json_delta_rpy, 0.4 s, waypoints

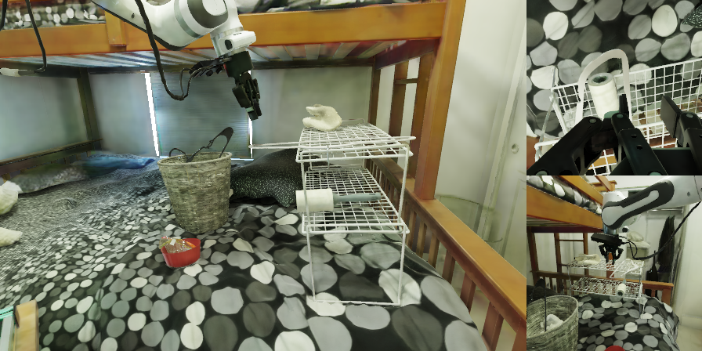R 689 182 432, 28 -13 -95, 79 59 15, 36. Camera 217 -492 503, 57 77 -29, 80 -60 -2

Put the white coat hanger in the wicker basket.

{"arm": {"position": {"x": 11.3, "y": -23.4, "z": 5.6}, "rotation": {"roll": -10.0, "pitch": 0.8, "yaw": 4.1}, "grip": 0.40}}
